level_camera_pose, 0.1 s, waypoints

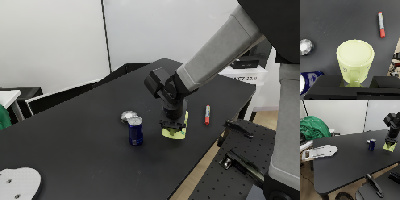R 76 443 482, 15 79 60, 97 1 -26, 14. Camera 540, 0 55 83, 100 0 0
R519611370515579560597501474014

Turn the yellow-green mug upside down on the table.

R521617375526555579595498470000
